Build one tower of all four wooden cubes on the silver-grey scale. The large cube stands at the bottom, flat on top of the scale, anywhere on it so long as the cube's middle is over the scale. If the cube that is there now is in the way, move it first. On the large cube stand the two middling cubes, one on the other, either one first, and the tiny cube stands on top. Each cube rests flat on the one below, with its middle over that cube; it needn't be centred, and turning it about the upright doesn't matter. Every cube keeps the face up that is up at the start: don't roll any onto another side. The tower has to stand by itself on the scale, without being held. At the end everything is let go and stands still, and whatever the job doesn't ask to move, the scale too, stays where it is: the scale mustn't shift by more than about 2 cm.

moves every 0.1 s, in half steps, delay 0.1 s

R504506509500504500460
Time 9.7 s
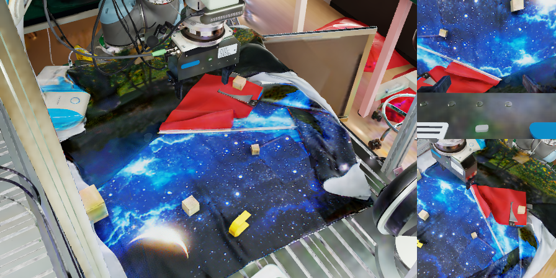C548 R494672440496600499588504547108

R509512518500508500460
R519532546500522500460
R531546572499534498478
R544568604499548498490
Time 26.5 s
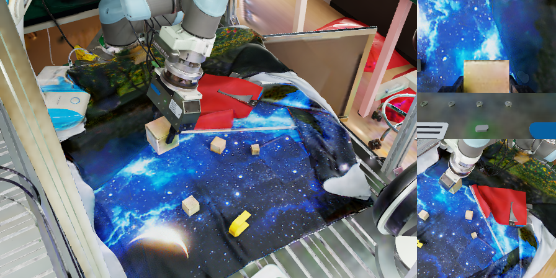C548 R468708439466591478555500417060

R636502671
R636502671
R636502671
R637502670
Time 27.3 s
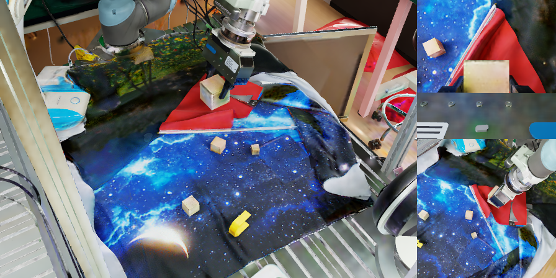C548 R501709480466591478555500417060

R606518631
R591528610
R563530575
R540530548
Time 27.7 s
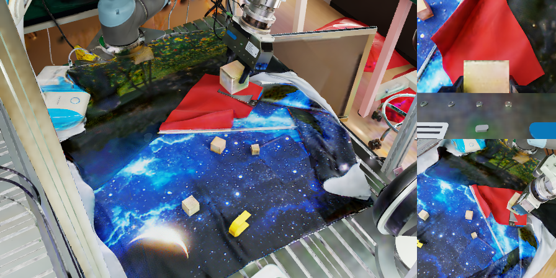C548 R515711497466591477555500417060

R522522526
R513514511
R506508505
R504504502
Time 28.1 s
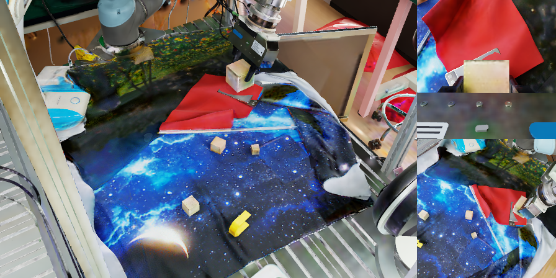C548 R520714503466591477555500417060

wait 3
R500506500
R500510500
R500520500
R500526500
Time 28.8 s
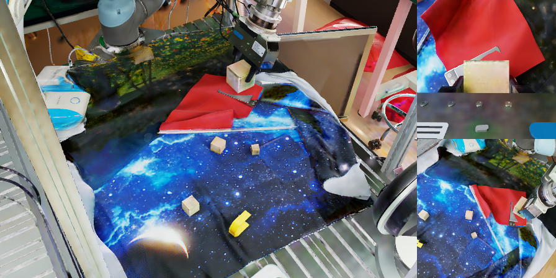C548 R520715503466591477555500417060

R500524500
R500520500
R498514501
R498508501
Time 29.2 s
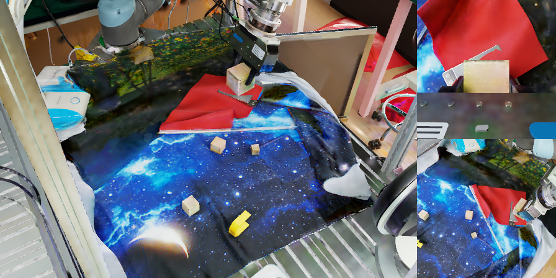C548 R521718503466591477555500417060

R498504501
R498504501
R498504501
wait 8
R498504501500500500521
R498502501500500500521
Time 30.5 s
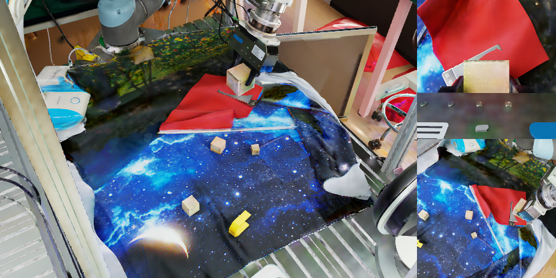C548 R521718503466591477555500417060

R498502501501500502520
R500500500500500500505
hold
hold
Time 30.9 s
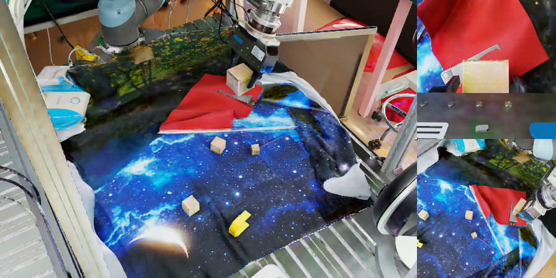C548 R520719503466591477555500417080

hold
R500488500
R500476500
R500442497
R499410496502498499500
R490390463505494496500
R482380431508488491500
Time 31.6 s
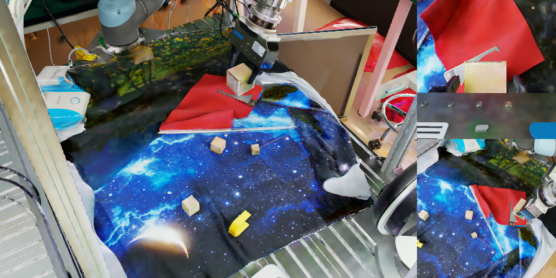C548 R520713503466591477556500417080

R468420389515480487500
R458464359519472481500
R452510337523466478500
R449542326525462474500
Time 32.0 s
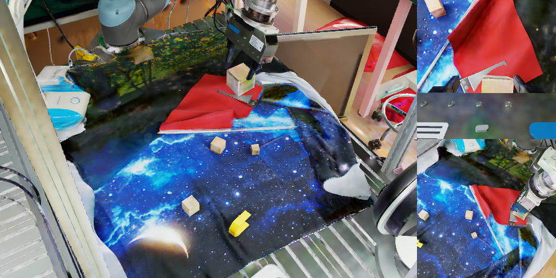C548 R517703492472594480562502421080

R446562322525460474500
R444570320527460473500
R446572326527460473500
R448572335527460473500
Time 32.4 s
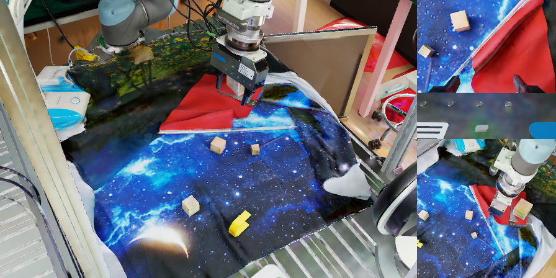C548 R512709471485598488574503433080

R456562356524464475500
R462552374521468477500
R473538406514476482500
R480528433509484488500
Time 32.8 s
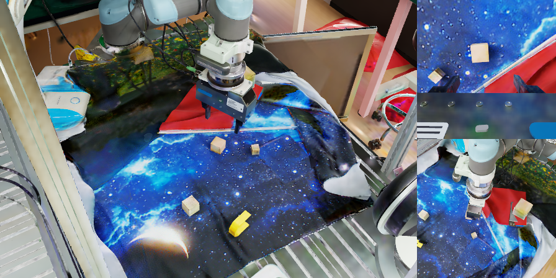C548 R506717454496600497583502445080

R488516457505490494500
R493510473502496496500
R497504485
R498502491
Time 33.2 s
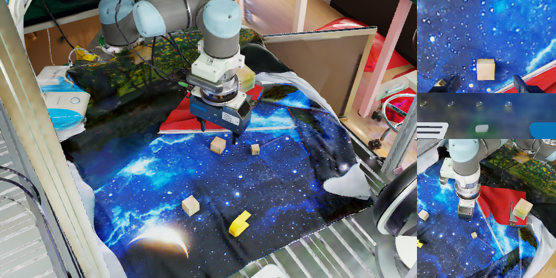C548 R504720448500600500586501450080

R498500494
R499500496
hold
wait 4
R500504500500500500476
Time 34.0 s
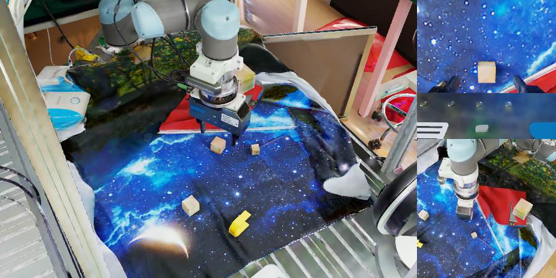C548 R504720447500600500586500449080

R500510500500500500476
R500524500500500500483
R500540503
R498548504
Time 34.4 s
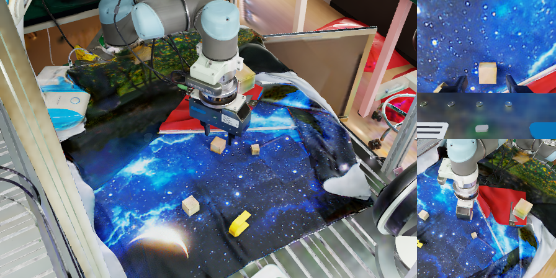C548 R504720446500600500586500449057

R498550504
R498540504
R498532504
R498520504
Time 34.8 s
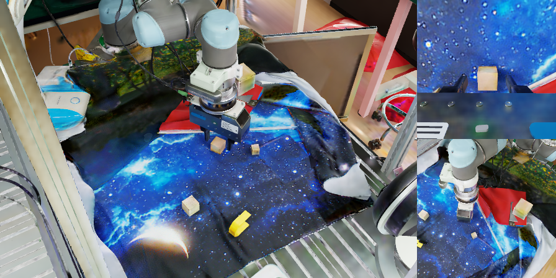C548 R504726446500600500586500449056

R500514503
R500508503
R500506503
R500504503
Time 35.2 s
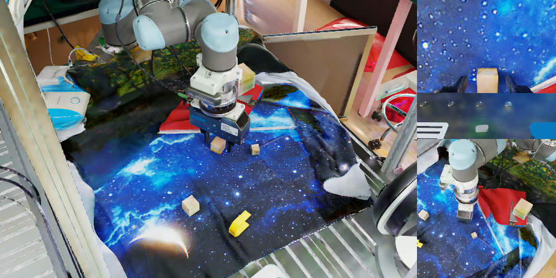C548 R504728446500600500586500449056

R498504504
R500502503
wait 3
R500500500500500500460
R500500500500500500460
R498500501500500500460
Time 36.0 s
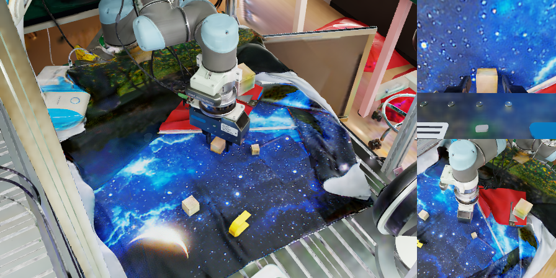C548 R504728447500600500586500449046

R498500501500500500472
R500500500500500500472
R500500500500500500472
R500488500
R500474500
R505442516
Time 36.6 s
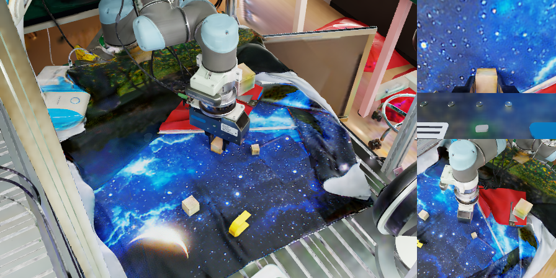C548 R504728447500600500586500449029

R510410530
R526396575
R539394618
R549404655
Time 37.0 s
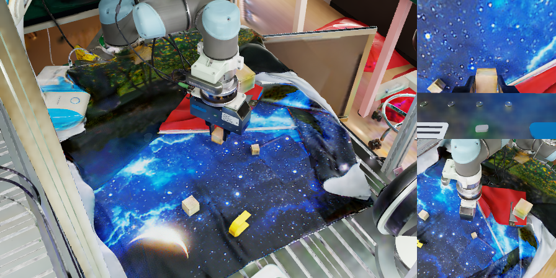C548 R505720451500600501586500449029

R556416680
R559428698
R561436704
R559444698
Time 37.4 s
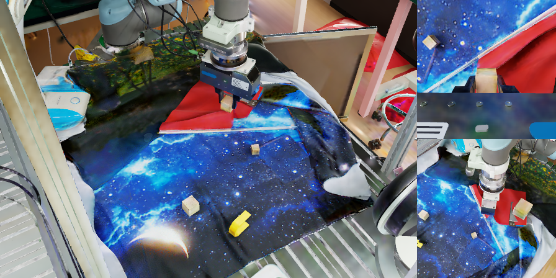C548 R512710471500600500586500449029

R555450690
R548470663
R540486639
R527502597
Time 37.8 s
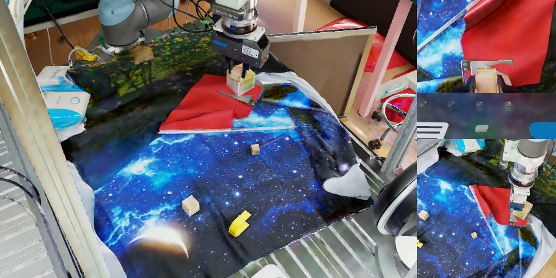C548 R519704494500600500586500449029

R516512563
R510512534
R506508515
R505504506
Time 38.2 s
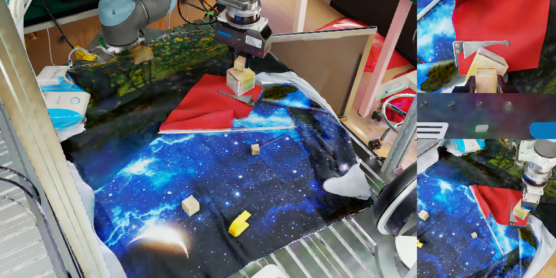C548 R521705503500600500586500449029

R502500503
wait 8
R500506500
R500510500
R500520500
R500528500
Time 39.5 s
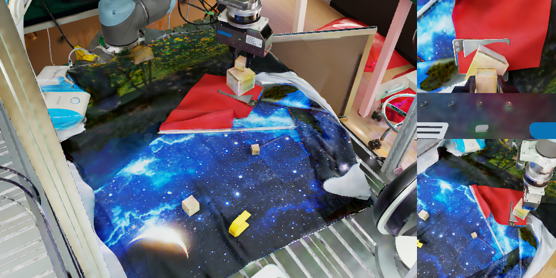C548 R521705504500600500586500449029

R500526500
R500524500
R500516500
R500510500
